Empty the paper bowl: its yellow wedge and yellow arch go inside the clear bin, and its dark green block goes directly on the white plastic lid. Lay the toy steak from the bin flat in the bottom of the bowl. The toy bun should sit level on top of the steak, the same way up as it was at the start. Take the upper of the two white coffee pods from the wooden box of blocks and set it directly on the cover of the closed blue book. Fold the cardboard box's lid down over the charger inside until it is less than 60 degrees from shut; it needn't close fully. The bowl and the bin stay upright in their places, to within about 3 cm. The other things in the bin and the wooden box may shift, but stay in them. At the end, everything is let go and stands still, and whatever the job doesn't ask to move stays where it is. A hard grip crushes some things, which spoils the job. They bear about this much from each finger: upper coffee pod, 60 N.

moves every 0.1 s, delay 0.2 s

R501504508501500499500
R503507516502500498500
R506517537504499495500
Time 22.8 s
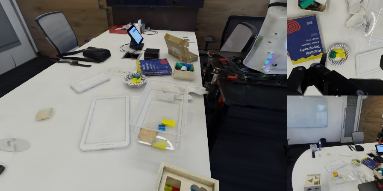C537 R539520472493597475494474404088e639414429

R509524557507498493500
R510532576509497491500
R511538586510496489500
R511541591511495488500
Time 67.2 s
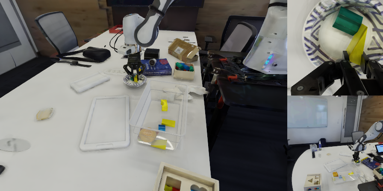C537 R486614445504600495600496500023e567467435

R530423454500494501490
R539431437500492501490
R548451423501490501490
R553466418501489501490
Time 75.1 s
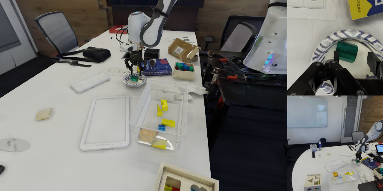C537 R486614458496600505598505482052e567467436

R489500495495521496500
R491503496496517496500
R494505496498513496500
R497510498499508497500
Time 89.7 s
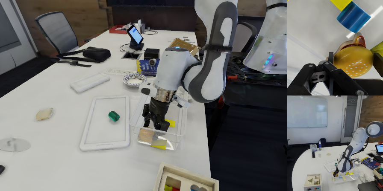C537 R505622347477596481549495413068e572469387

R520417519
R523405526500498499490
R514409541500496497490
R504418553501492496490
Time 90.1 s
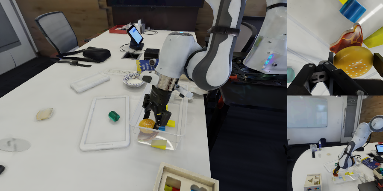C537 R505606350474595481549496413068e576457392

R486441565501488496490
R471461571501486497490
R461480570500484498490
R453491565499483498490
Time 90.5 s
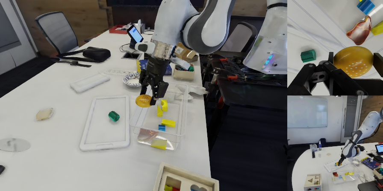C537 R499588368477595481554496416068e581444404

R446502556498483499490
R439512550498483499490
R436530539498484500490
R435545530497485500490
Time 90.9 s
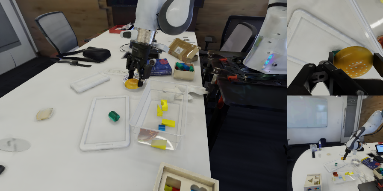C537 R487587389481596480563496423068e577445418

R442559513497487500490
R448568500497489500490
R460565488497492501490
R468558483497494501490
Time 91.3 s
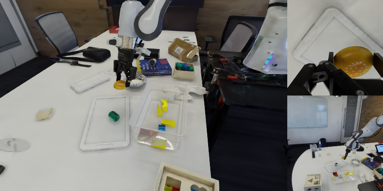C537 R470603402485596478572496431068e567464426

R476544481497495501490
R480531482498496501490
R483518484498496501490
R486511487499496501490
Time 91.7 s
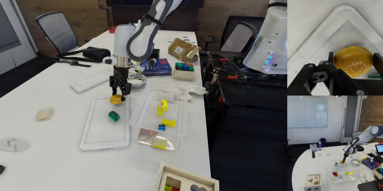C537 R465621399485596476574495433068e561482425

R489502490499496501490
R492497492499497500490
R496496493499497499490
R497496494499497499490
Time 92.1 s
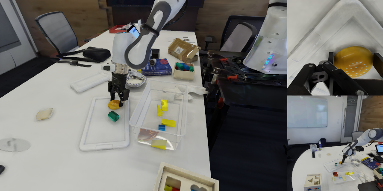C537 R462625397484596476574495433068e560488424

R498496494499497499490
R498496494499497499490
R499496494499497500516
R499496495499498500516
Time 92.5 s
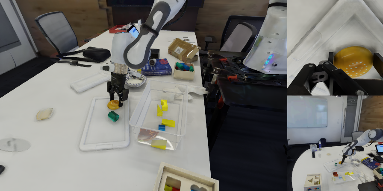C537 R462625397485596475575495434068e560489424

R499496497499499500516
R499496498499500500510
R499497499
R500498500
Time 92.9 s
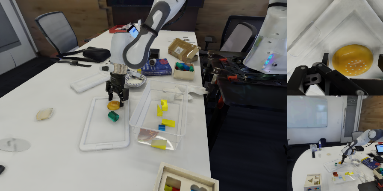C537 R462625396485596475576495435083e560489423

hold
hold
hold
hold
hold
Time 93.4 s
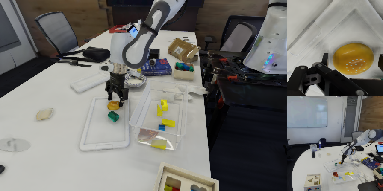C537 R461624396485596475576495435084e560489423

hold
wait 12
R504490503
R507480505
R509465509
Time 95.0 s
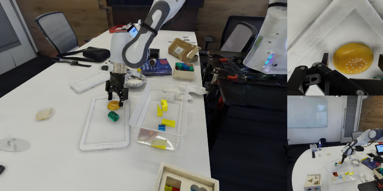C537 R461624396485596474576494435084e561487424

R511453512
R519436510501502500500
R527425507501504499500
R542424491502508497494
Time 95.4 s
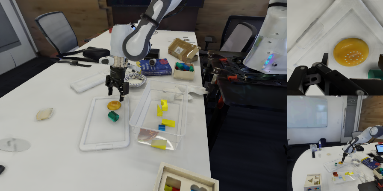C537 R462615398485595474576494435084e562480425

R554428477503513496494
R565444460505517495491
R570459450506521495500
R569475443508523496491
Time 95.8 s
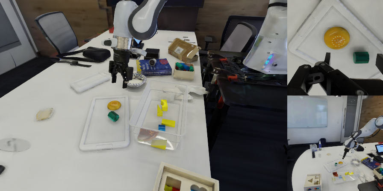C537 R473592393487596476570492429077e570457421

R566486441508524498495
R561495440508525499491
R556502440507525500495
R548514441506524501491
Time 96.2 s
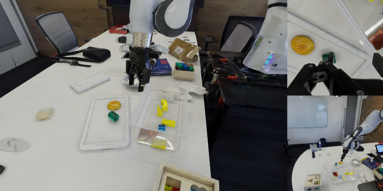C537 R496588373490598485554493416068e580444406

R542524442506523502495
R526539454504519503495
R511552464503515503500
R493557480502510504500
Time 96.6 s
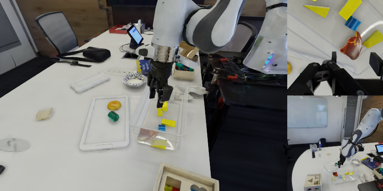C537 R514593355491599493536497407059e587443389

R481558490502507504500
R474547494501505505500
R473536492500504505500
R476522490499503505500
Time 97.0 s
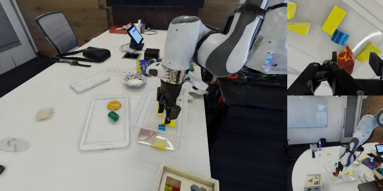C537 R518608353491600496530499405058e585451381

R479512489499502504500
R481506489499502504500
R483504489499502504500
R484504490499502503500
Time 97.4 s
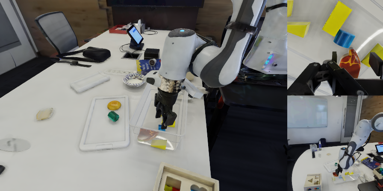C537 R516612352490599497529500404058e582456379

R485505491499502503500
R488506492499502503500
R491505495
R496504497
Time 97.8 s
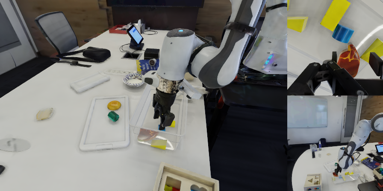C537 R513612351488599496528499404058e582458379

R499502498
hold
R501498499
R501497500
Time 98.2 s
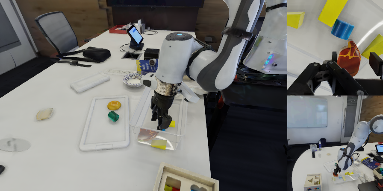C537 R511614350487599496527499404058e581460378

R501498501
R501498502
R501498502
R501498502
R501498502
R501498502
R500504501
R498511500
R497517499
R496522499
R494525498
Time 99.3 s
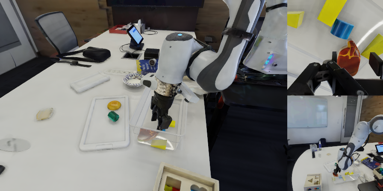C537 R512614350487599496527500404058e581461378

R493526497
R493525496
R493523496
R493518496
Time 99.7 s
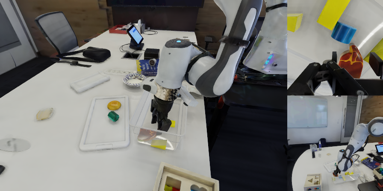C537 R511619350487599497527500404058e580464377

R494513496
R495509496
R496507497
R496506497
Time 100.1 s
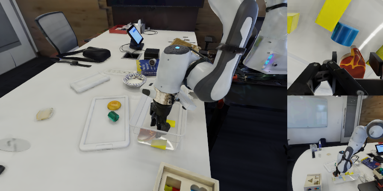C537 R511623350487599497528501404058e579467376

R497506498
R499505498499501499460
R500503498500501499460
R500501499500500500460
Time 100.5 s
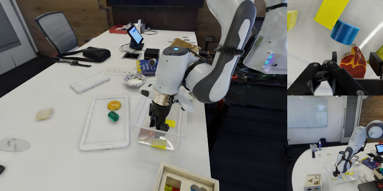C537 R510624350487599496527500404055e578468376

R501500499500500500460
R502500500500500500460
R502500500500500500460
R502500500500500500460
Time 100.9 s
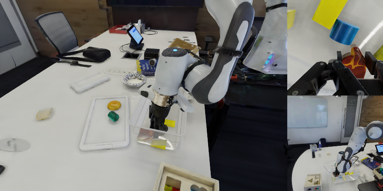C537 R509624349487599496527500404044e578469376

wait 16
R502492502
R503484502
R504475502
R503466501
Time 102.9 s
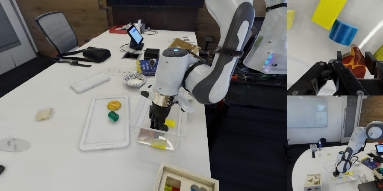C537 R510624349487599496527500404043e578468376

R503449500
R505436500
R508419505
R512406509
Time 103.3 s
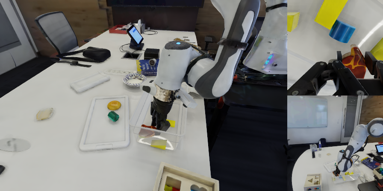C537 R511618349486599495527499404043e580462378

R511406526
R510411541
R504433563
R498453579
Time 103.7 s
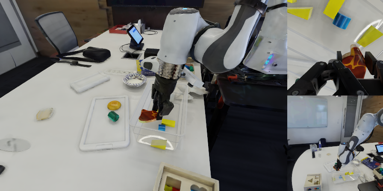C537 R511593354485599496526500404043e589445384

R492472589
R487484592501497498490
R484489589500497499490
R482490584499497499490
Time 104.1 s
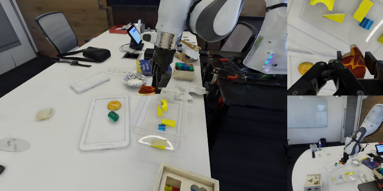C537 R510583375486599497524501403043e593435395

R481490580498496500490
R480489579498497500490
R478490579497497500490
R475491578497497500490
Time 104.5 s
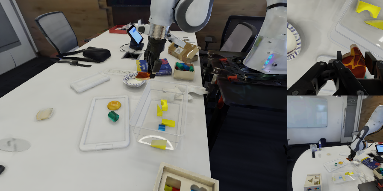C537 R506584408487599499525502403043e589434409

R472497576497497501490
R469505576497498501490
R466523570497498501490
R464539565497498500490
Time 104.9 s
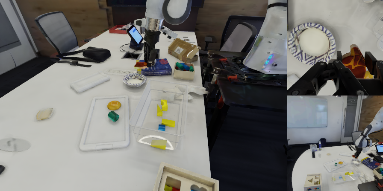C537 R503583435487599499525502403043e586436421

R465554547497498501490
R465564531497498501490
R467562514497498502490
R468556504498498503490
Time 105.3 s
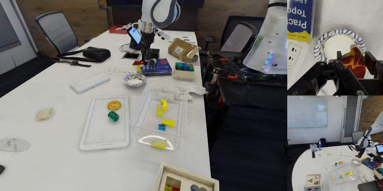C537 R499595453489599498525501403043e578445430

R471541500498498503490
R473528500499498504490
R476513502499499504490
R479504503499499504490
